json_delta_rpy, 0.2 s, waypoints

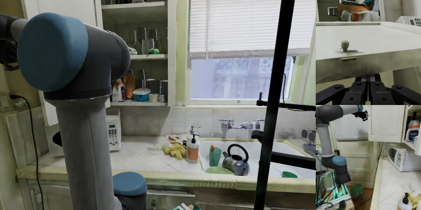R 438 208 608, 53 -76 -38, -22 31 -92, 1. Camera -412 160 573, 81 -55 -22, -56 -83 -2

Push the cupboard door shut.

{"arm": {"position": {"x": -22.7, "y": -14.0, "z": -1.1}, "rotation": {"roll": 0.2, "pitch": 0.0, "yaw": 0.1}, "grip": 0.00}}
